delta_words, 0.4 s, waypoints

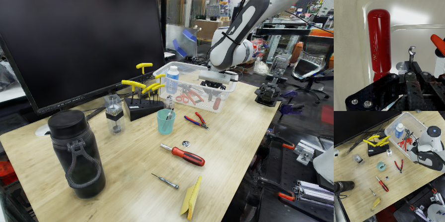R 254 409 763, 4 100 7, -90 0 44, 5. Camera 434, 3 55 83, 100 -5 0

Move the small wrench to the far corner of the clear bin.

R up 1 near 1 tipaway 0 open 14
